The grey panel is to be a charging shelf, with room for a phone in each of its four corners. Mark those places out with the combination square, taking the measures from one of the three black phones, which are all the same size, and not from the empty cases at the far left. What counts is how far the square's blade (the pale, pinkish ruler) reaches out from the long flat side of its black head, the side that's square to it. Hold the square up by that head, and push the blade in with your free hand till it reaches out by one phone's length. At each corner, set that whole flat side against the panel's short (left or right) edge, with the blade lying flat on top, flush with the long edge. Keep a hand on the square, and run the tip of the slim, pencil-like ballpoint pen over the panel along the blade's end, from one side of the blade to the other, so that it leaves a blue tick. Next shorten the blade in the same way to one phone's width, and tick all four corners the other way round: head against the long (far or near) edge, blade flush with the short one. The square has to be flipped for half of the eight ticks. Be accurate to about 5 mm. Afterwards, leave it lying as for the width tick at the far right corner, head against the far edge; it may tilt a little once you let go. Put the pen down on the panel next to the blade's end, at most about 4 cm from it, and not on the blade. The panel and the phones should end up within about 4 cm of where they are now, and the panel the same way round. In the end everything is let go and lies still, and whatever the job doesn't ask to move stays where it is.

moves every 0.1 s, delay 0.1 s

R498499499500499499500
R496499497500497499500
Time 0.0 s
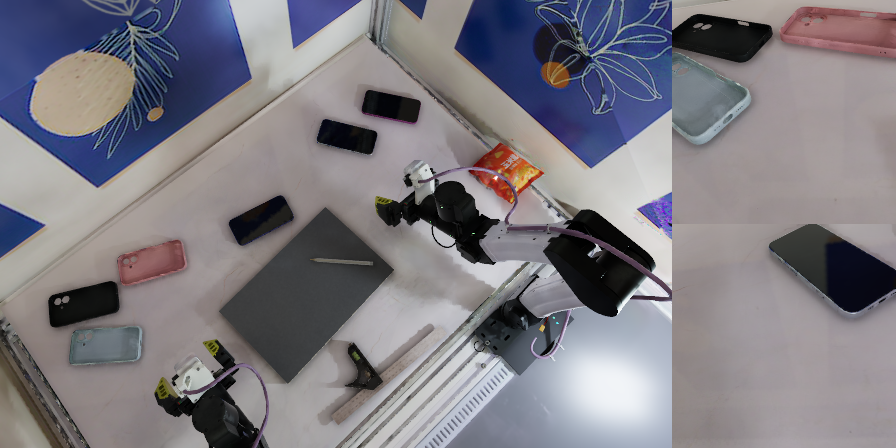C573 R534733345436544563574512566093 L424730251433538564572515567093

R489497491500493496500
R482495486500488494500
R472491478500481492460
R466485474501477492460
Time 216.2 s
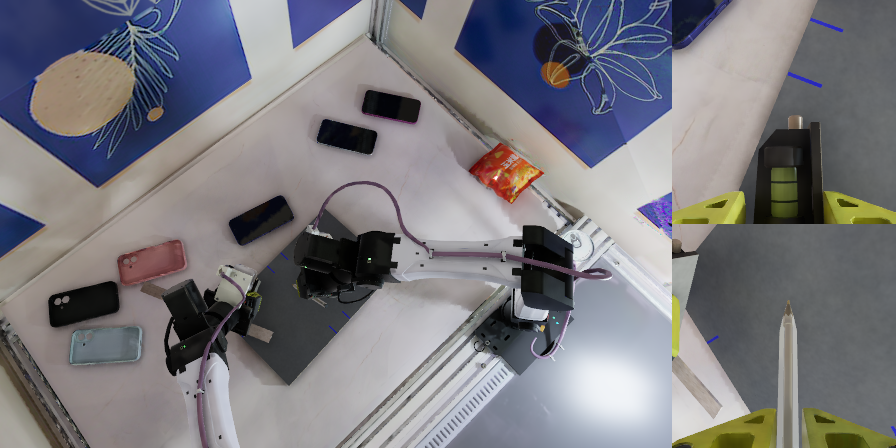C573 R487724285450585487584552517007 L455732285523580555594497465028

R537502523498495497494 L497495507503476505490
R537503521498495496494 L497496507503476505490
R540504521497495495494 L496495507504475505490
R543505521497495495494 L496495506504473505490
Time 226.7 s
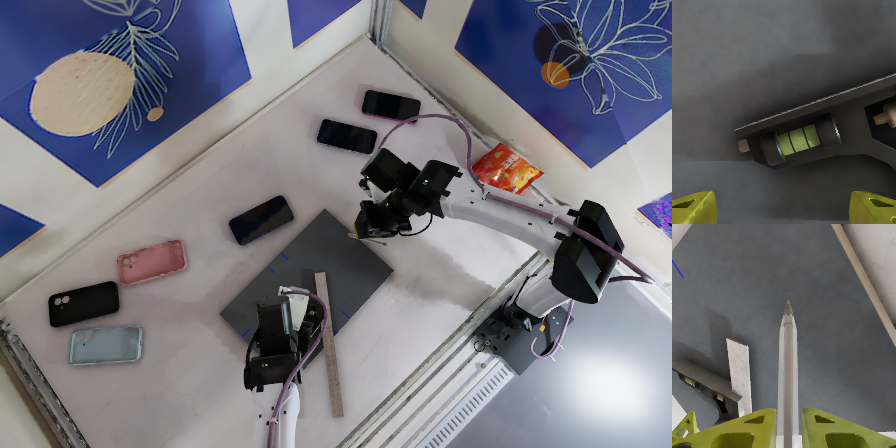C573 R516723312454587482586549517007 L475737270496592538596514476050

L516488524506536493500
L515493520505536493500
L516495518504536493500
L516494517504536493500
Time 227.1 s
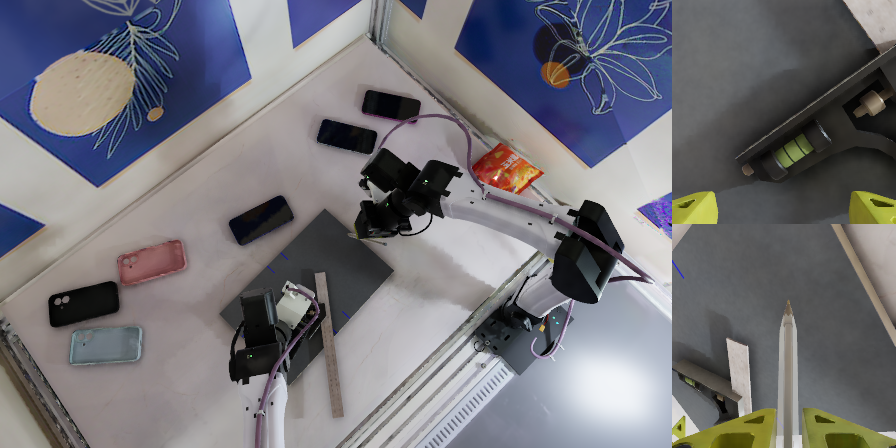C573 R516723312454587482586549517007 L476736272509593535586511450050

L516493517504536492500
L515493516504535492500
L515494514504535491500
L515495512503534491500
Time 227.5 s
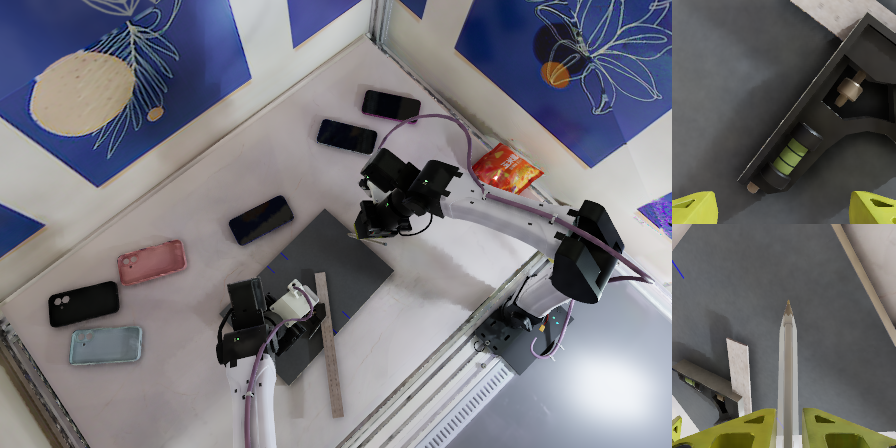C573 R516723312454587482586549517007 L476735273519594527568507427050

L515496511503534491500
L515496510503532490500
L515497509503531490500
L514497509503527490500
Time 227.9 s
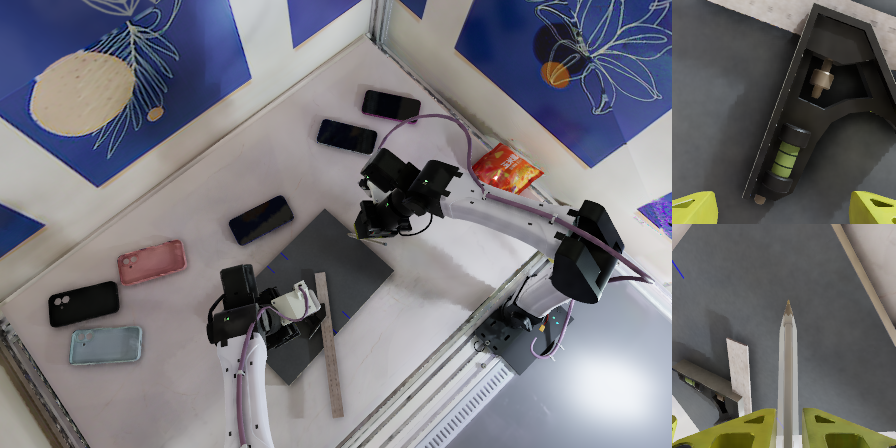C573 R516723312454587482586549517007 L476735273527595516544503410050

L514498509503525490500
L514499509503521490500
L513501509503518490500
L512504509503513490500
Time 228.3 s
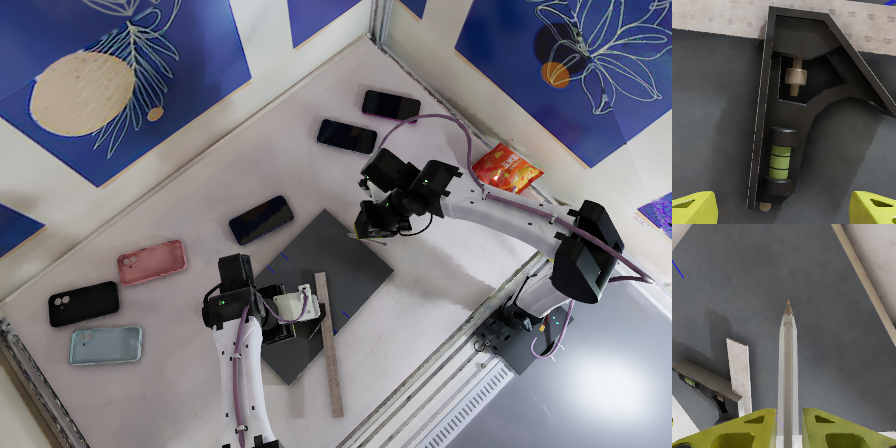C573 R516723312454587482586549517007 L477734273531595507523500403050

L512507510504510490500
L512509511504507491500
L511507513505505491500
L511508514505503491500
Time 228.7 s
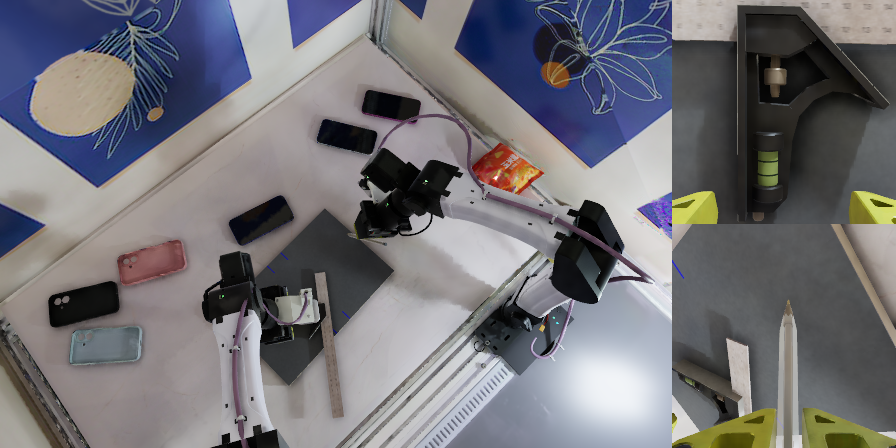C573 R516723312454587482586549517007 L477736272532595502515497401050

L511509514506502491500
L511509514506502491500
L511508514506501491500
L511508514506501491500
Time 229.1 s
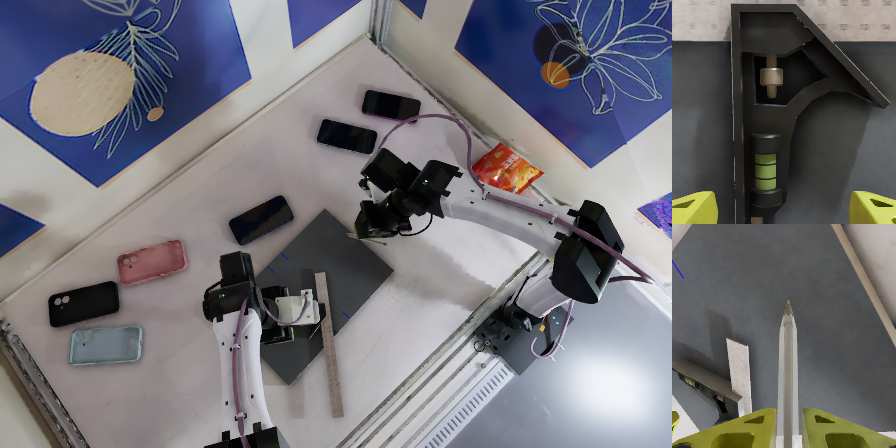C573 R516723312454587482586549517007 L477737272532595502513497401050

L511508514506501491500
L511508515506501491500
L511508515506501491500
L510506513505501492500
L509502511505501493500
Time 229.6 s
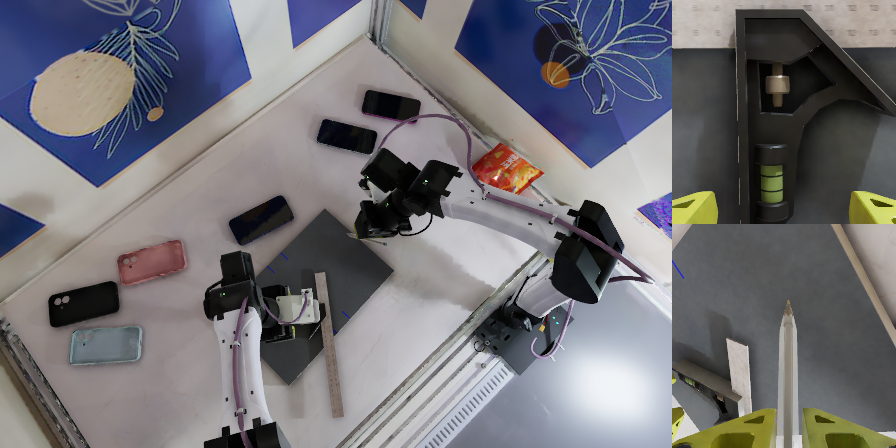C573 R516723312454587482586549517007 L478739273535594502513498401050

L507498508504500495500
L504497505503500497500
L502499502
hold
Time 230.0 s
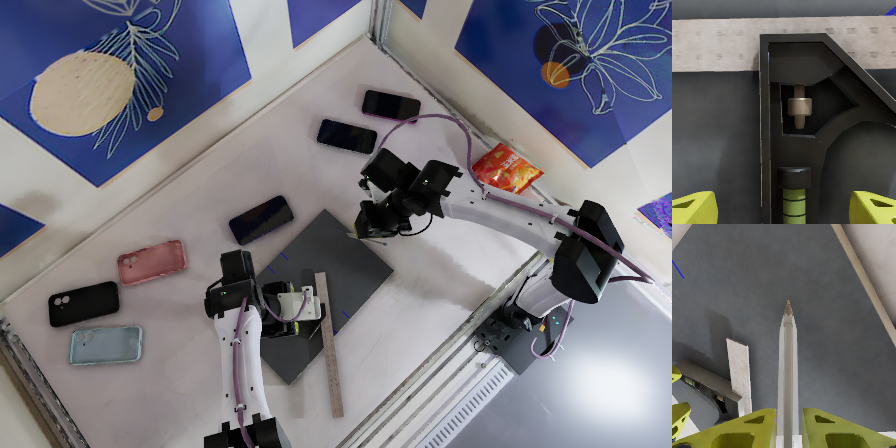C573 R516723312454587482586549517007 L480739275539592506512501401050

hold
hold
hold
L500502498
L500504498
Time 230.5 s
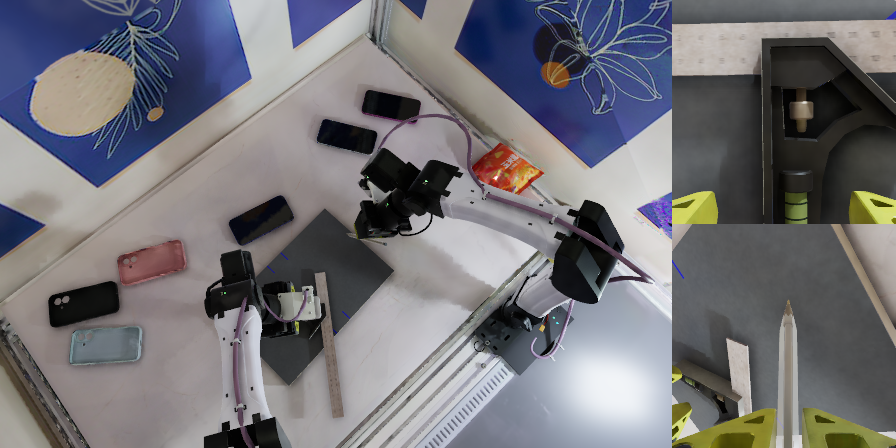C573 R516723312454587482586549517007 L480739275540591506512501401050

L500507499
L500508500
L500509501500500501500
L500508501
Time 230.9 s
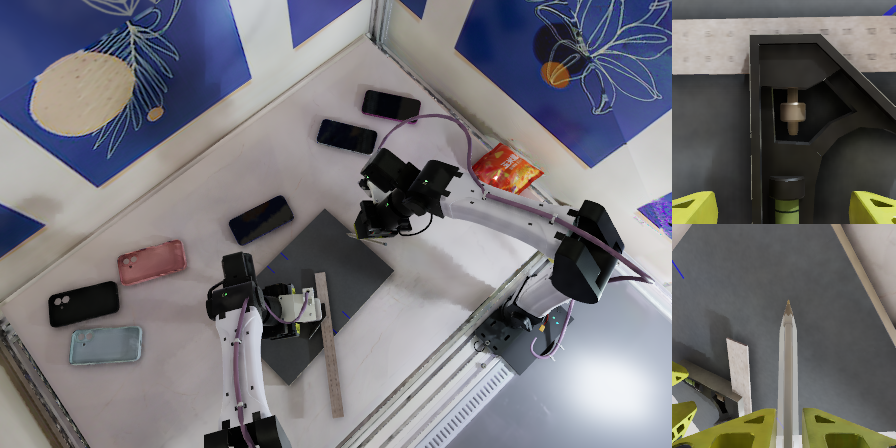C573 R516723312454587482586549517007 L480741274540591505512501401050

L499507502
L500508501
L500507500
L500506500
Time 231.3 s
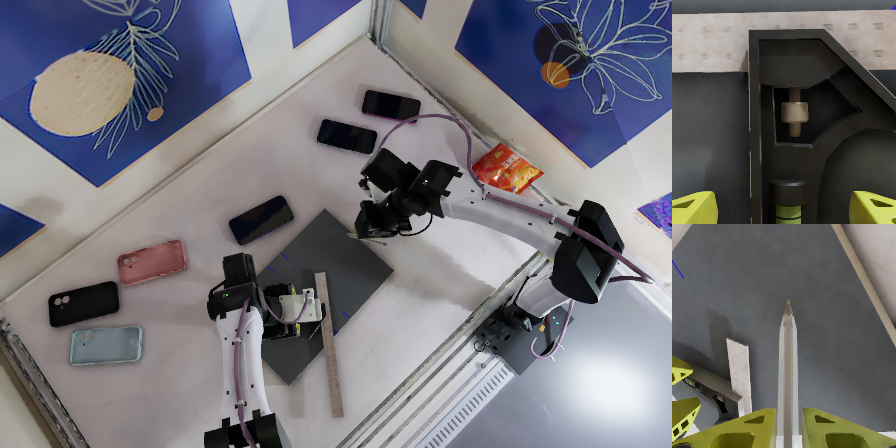C573 R516723312454587482586549517007 L480743274540591506512501401050

L500504500
L500503500
L500503500
L500503500
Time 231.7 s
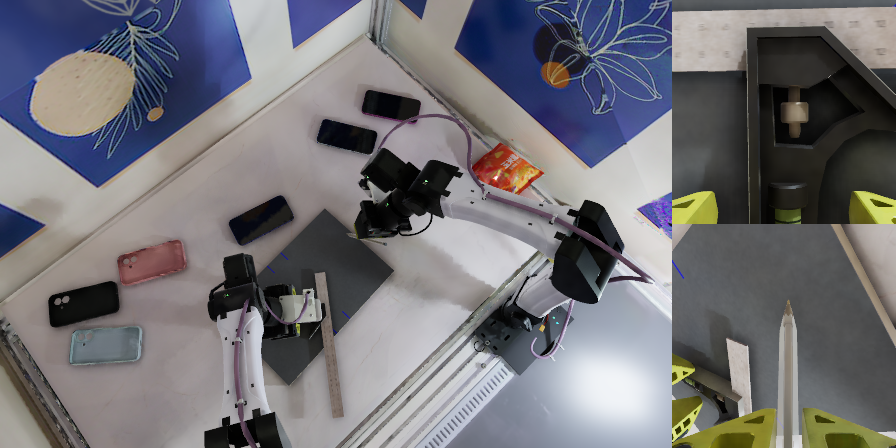C573 R516723312454587482586549517007 L480743274540591506512501401050

L500503500
L500502500
hold
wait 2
R501500498501498500494 L500500500499500500460
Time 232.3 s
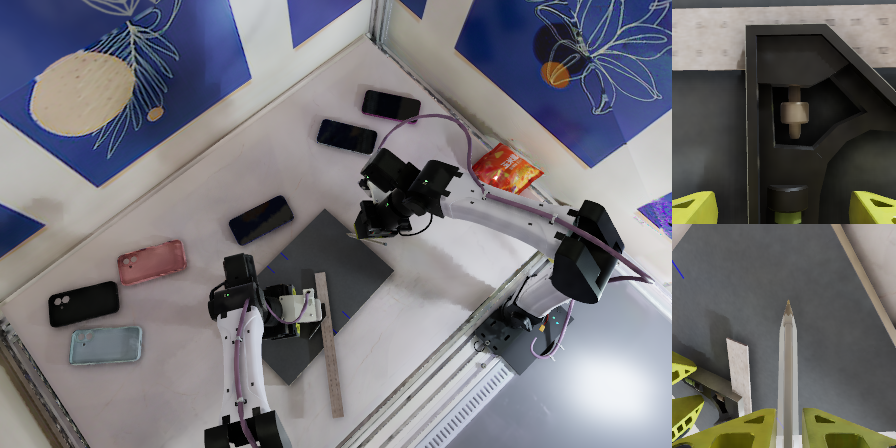C573 R516723312454587482586549517007 L480744275540591506512501401050

R502500496502497500494 L500500500499500500460
R508500489504493501494 L500500500499500500469
R512501482507488502494 L500500500499500500474
R517501476510482503494 L500500500499500500474
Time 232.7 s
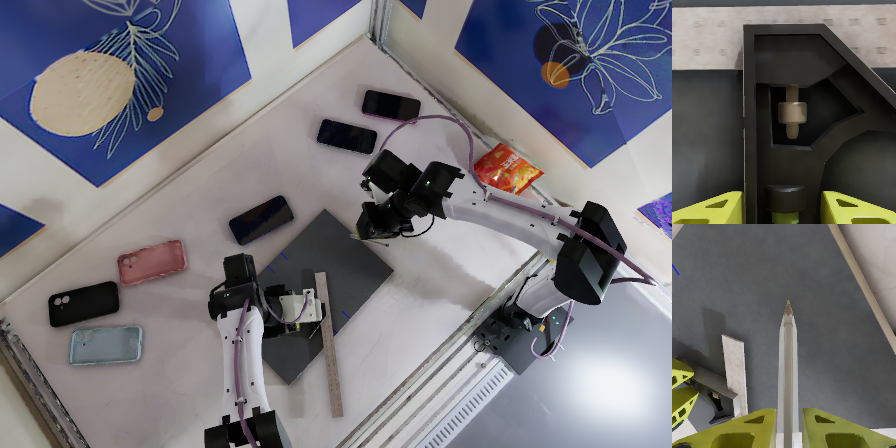C573 R518724311455587482586548518007 L480744274540591505512501401028

R516500472513477504494 L500500500499500500474
R516501470514474505494 L499498500
R516502472515473506494 L499497500
R516503473516473506494 L500491500
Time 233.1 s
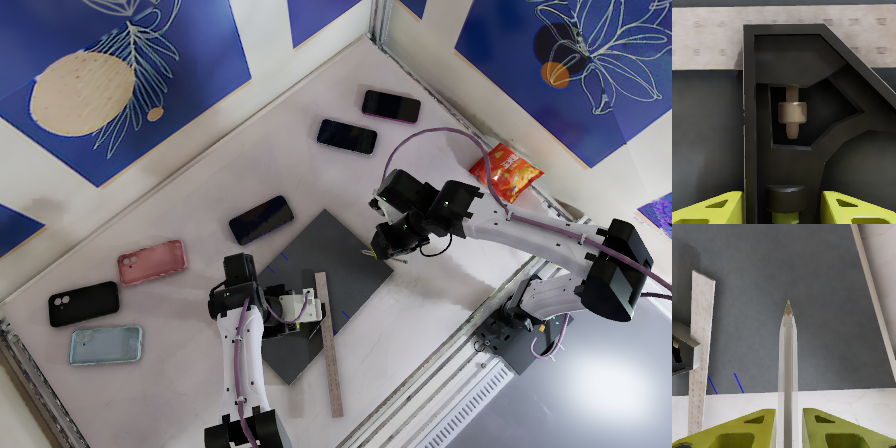C573 R525724302456588482579547539007 L480744274540591505512500401028

R516503475516473507494 L500485500
R515503476516473507494 L500479501500499500490
R514504477516473507494 L500473501500497500490
R513504479516473507494 L501468503498492498490
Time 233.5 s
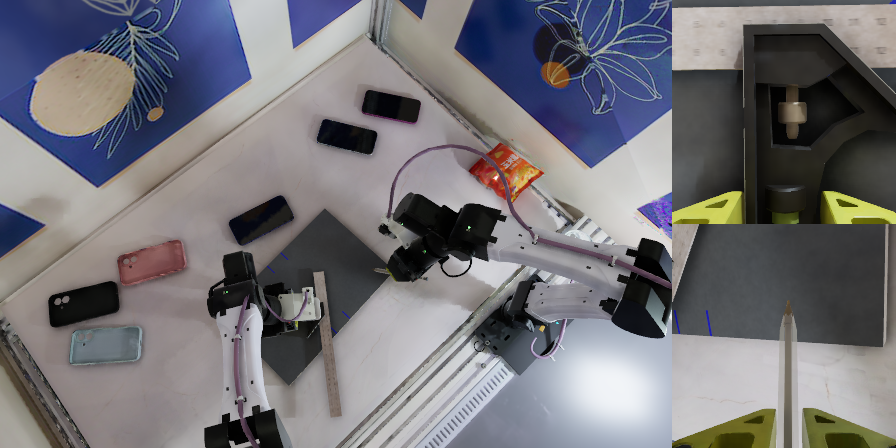C573 R533725293457588482565544562007 L479743275538592504512500401028

R513504480515474506494 L502465504497487496490
R511504483514476506494 L502462506495481495490
R509504485513478505494 L502463506494476494490
R507505488511481504494 L502464507493472494490
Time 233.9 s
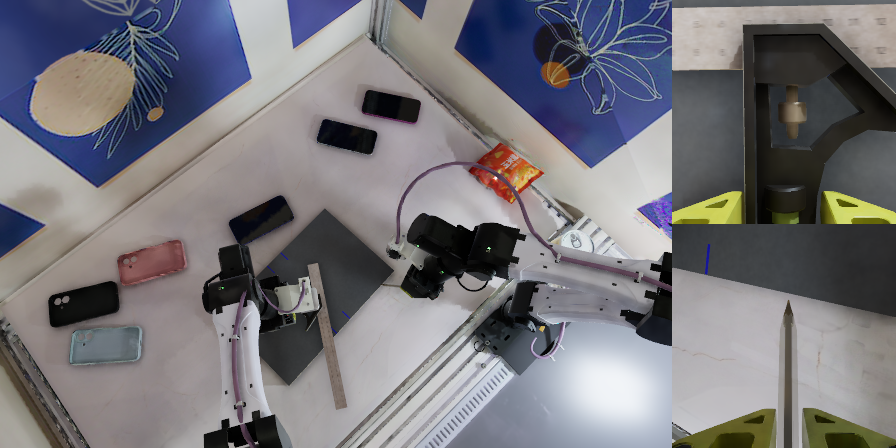C573 R538726286456588483546538580007 L478737278537593506522498403028

R505504491509484504494 L501466507494470494490
R503504494507488503494 L501467509495469495490
R501503495506491503494 L500467510497469496490
R498502497504493502494 L500465512500468498490
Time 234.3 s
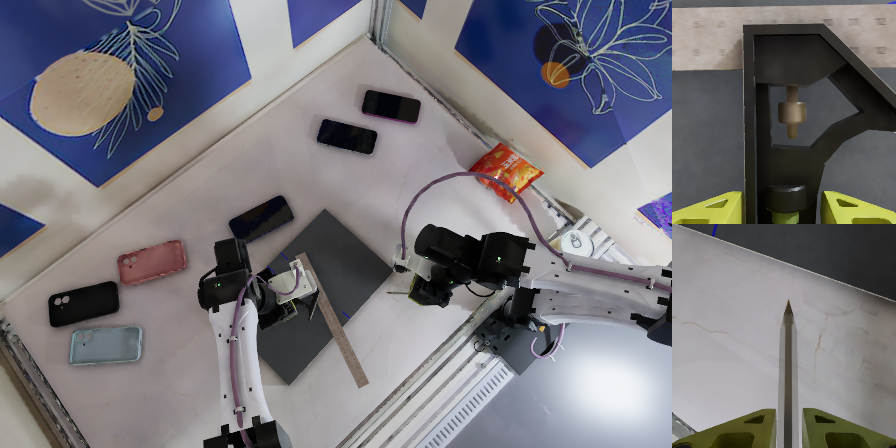C573 R541727283457589484534533588007 L477732281536593509546491412028

R496501498503495502494 L500463514502468500490
R495500500502496502494 L500460518506469501490
R495500500502497502494 L501456521510470503490
R495500499502497502494 L503456520513478502490
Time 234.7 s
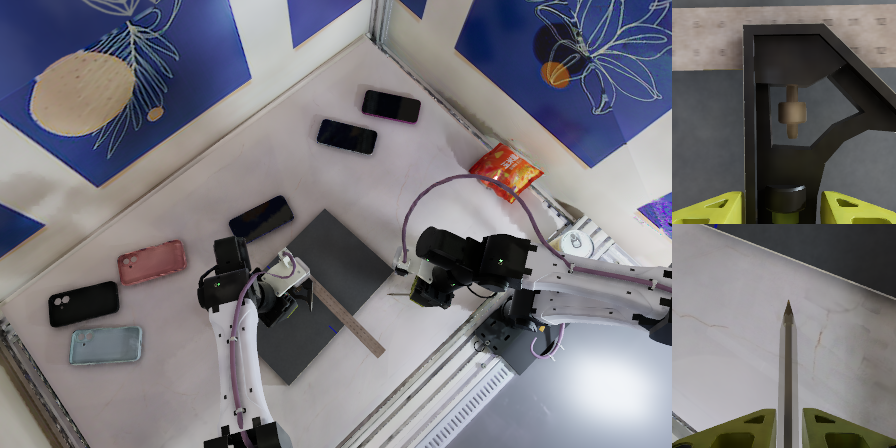C573 R542727283457589484532531589007 L475732282531594511570485431028

R496501499502497502494 L504456519514480502490
R497501500 L503460518514481502490
R498501501 L502463517514482502490
L502463519516482503490
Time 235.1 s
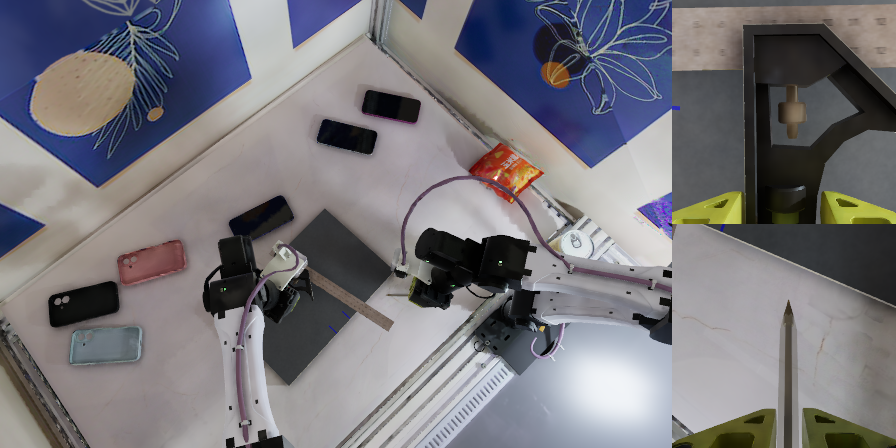C573 R541727283455588485529530591007 L475729284525595517583488446028

L502461521517482503490
L502460522518483504490
L502460523519485503490
L501460521518488503490
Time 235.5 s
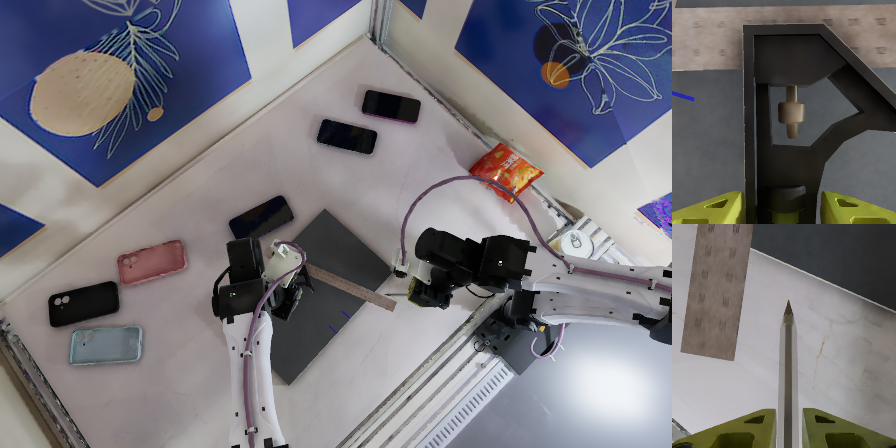C573 R540727283455588485528530591007 L476729285518596522591492459028

L500461520517491502490
L500461519517494502490
L501461518517496501490
L502461516516498501490
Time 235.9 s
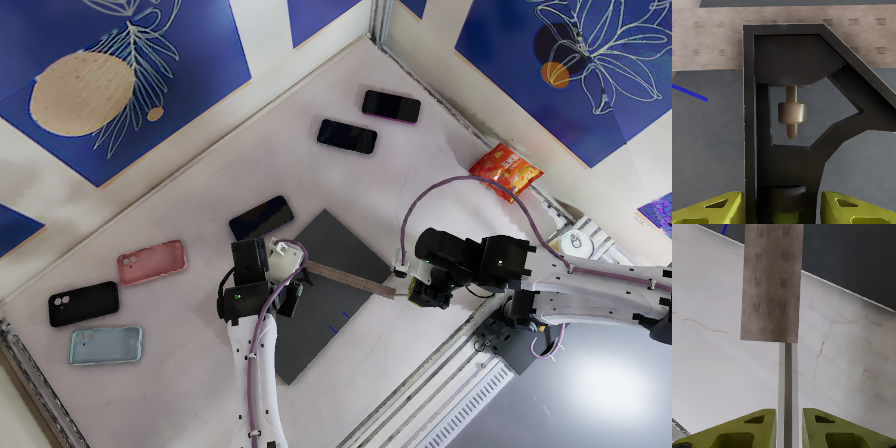C573 R540727283455588485528530591007 L475729287514596524594495466028

L503460516516499501490
L502461515515500501490
L501469513513500501490
L500480509509500500490
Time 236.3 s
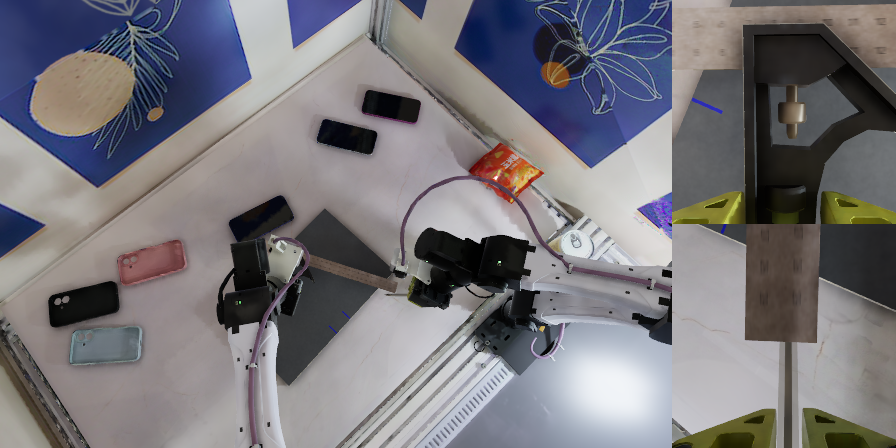C573 R540727283455588485528530591007 L476722289513594532595498467028

L501492506504500500490
L501500502
L501503500
L501503500
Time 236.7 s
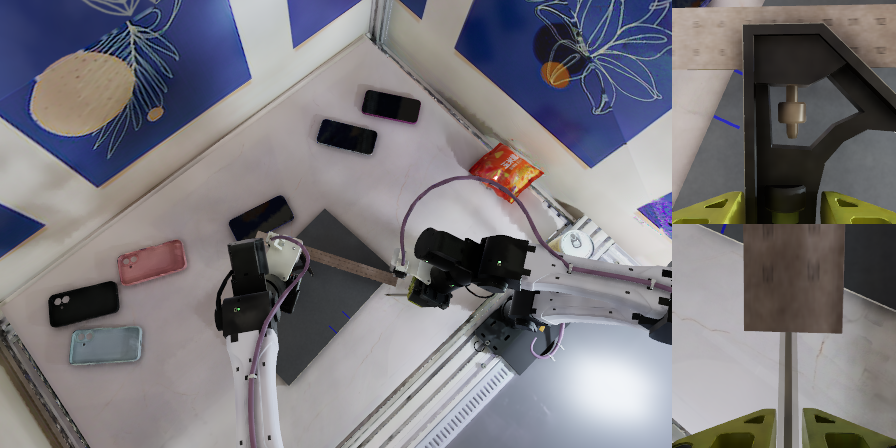C573 R540727283455588485528530591007 L475718291512592538595501468028

L501503500
L501503500
L501503500
L501503500
L501502500
L501503500
L501502500
R500500500 L500502500
R499500500 L500503500
R496500501 L500502500
R494499502 L500502500
R491498503 L500502500
R488495504 L500502500
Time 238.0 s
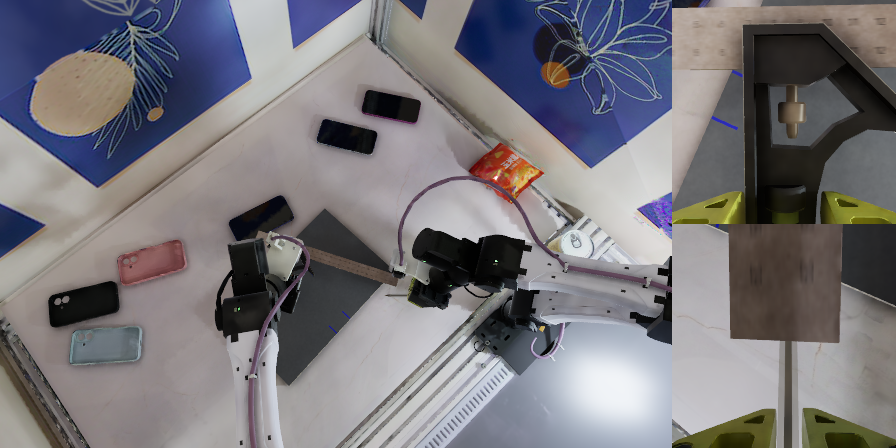C573 R541729283457589484529530591007 L476718291512592538595501467028

R485492505502500503494 L500502500
R483490506502500504494 L500502500
R481488507503500504494 L500502500
R482489506503500504494
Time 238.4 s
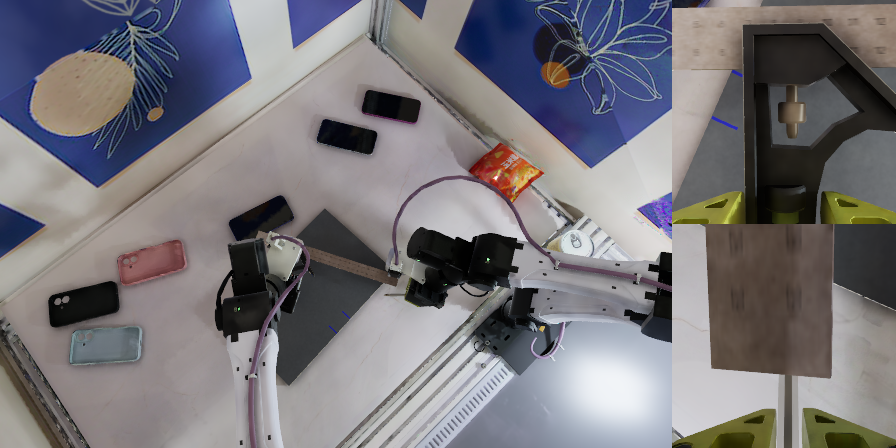C573 R539730284459590484530530591007 L476718291512592538595501467028

R482489506503500504494
R482490505502500504494
R483490505502500504494
R484489504502499504494
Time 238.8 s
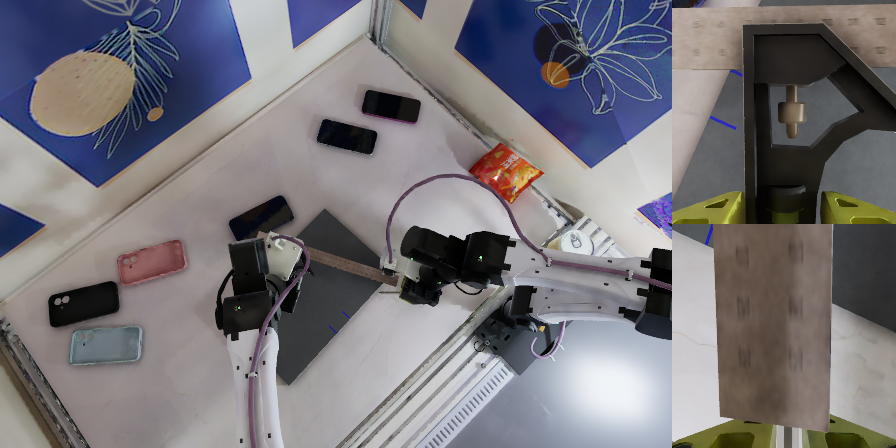C573 R537730285460590485530529591007 L476719291512592538595501467028

R487489503502499504494
R488489503502500504494
R490490502501500504494
R490491502501500504494
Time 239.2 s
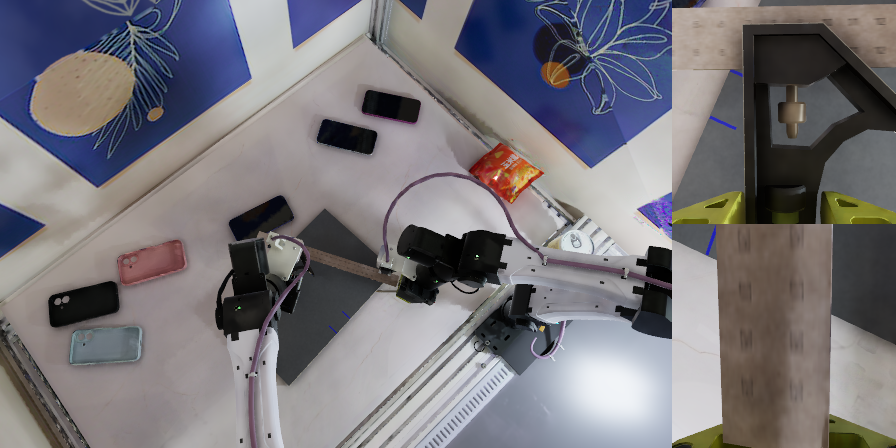C573 R535729285459590485530528591007 L476719291512592538595501467028

R490490502501499504494
R490491502501500504494
R492492501501500504494
R495495500
R495496500
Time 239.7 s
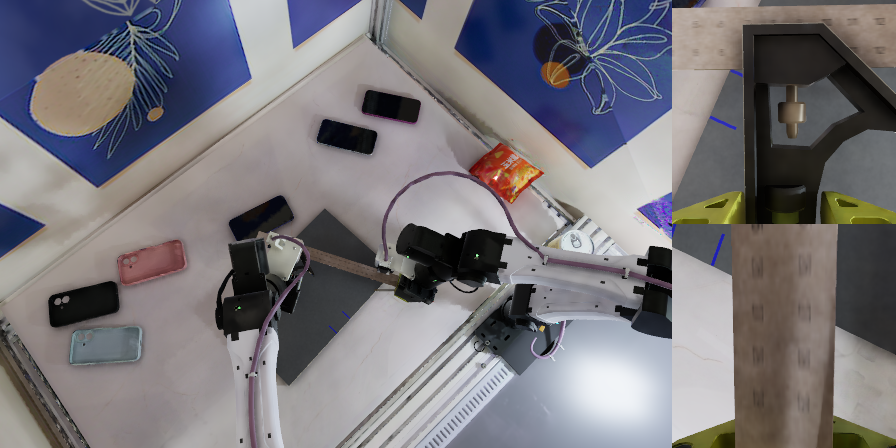C573 R534728286458590486529528591007 L476719291512592538595501467028

R496496501
R496496501
R496496501
R496496501
R496497501
R497497501
R497497501
R497497501
R497497501
R497497501
R497497501
R497497501
R497497501
R498498500
R499498500
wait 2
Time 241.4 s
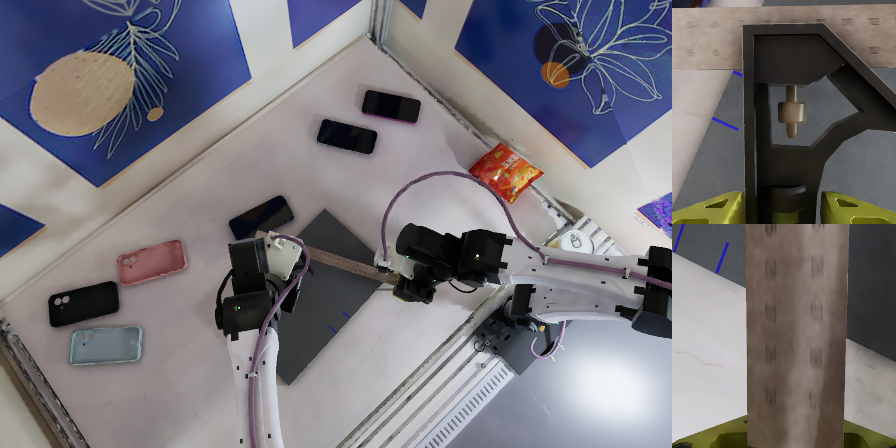C573 R533727286457589486529528592007 L475719291512592538595501468028

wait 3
R500501499
hold
hold
R500501500
R503501499
R506501498
R514501495
R521502493
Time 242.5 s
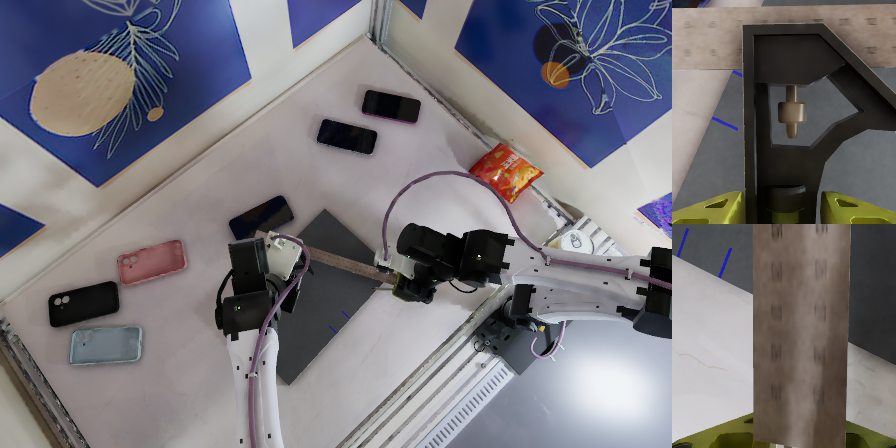C573 R533726286455588487528528592007 L476719291512592538595501468028

R528505494498501496494
R535511495496502492494
R536511505491506488494 L504500500501504501490
R537508512487509486494 L508501499501507501490
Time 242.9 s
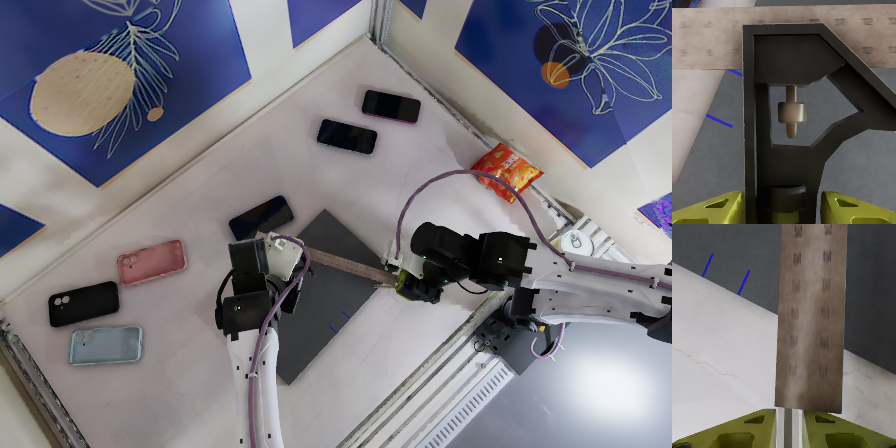C573 R533720287446584490527528592007 L476719290513592537595499467028

R534506518483512484494 L522505496500513502490
R528500516480512485494 L534509493500517502490
R524506506482508486494 L531509492500515501490
R523512498480506486494 L533511492500513501490
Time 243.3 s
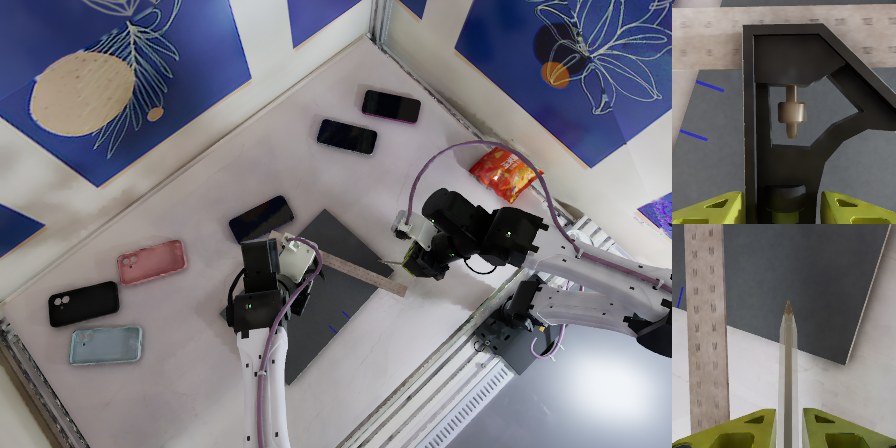C573 R536715298446584493543535583007 L483721289517593534590499457028

R521514494480506486494 L531508495502511502490
R518512498478509486494 L535508496503511502490
R518513495481507487494 L526503499505508502490
R516513492480508487494 L526502501506507502490
